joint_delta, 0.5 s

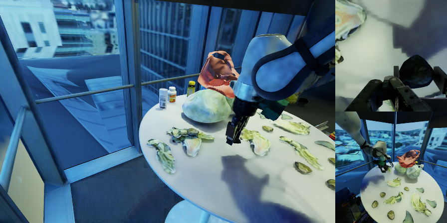R joints 14 26 -4 -121 7 146 -10, 577 91 82, 2 2 -100, -25 97 2, 54. Camera 312 557 444, 73 -48 -48, -53 -85 5

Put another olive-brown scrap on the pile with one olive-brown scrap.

R515604508685472404489499
